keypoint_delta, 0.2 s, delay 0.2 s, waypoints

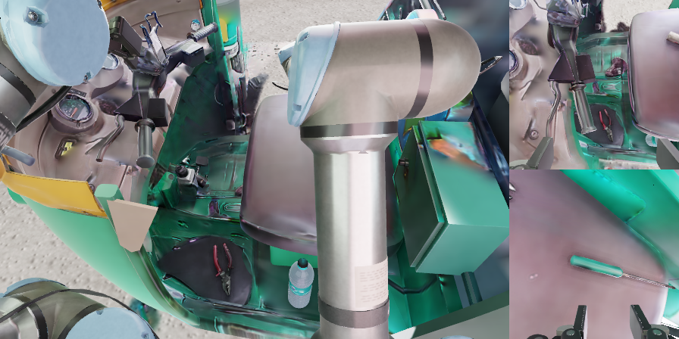R 203 722 713, 44 83 -33, 31 -49 -82, 41. L -252 303 519, 4 87 50, 100 1 -9, 87. Camera 840, -3 74 67, 100 5 0

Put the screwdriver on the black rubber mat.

R507514511514490486488496486 L500500500504500500495500500
